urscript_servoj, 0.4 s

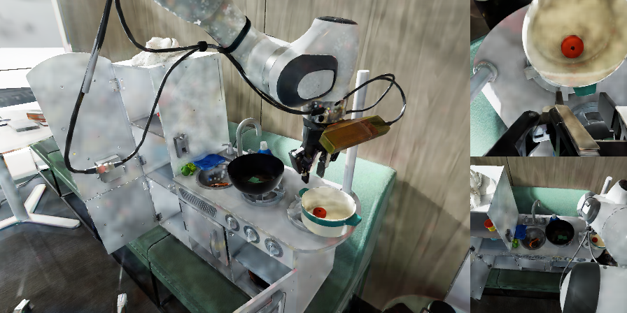R joints -45 15 -11 -112 15 136 -88, 388 -524 566, 21 -7 -98, -36 92 -14, 43. Camera -162 -318 880, 90 -2 -43, -3 -100 0
servoj([-0.7886, 0.2675, -0.1883, -1.9483, 0.2620, 2.3787, -1.5435])
rq_move(135)

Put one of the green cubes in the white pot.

servoj([-0.6468, 0.2298, -0.1738, -1.9976, 0.0380, 2.3670, -1.4345])
rq_move(136)
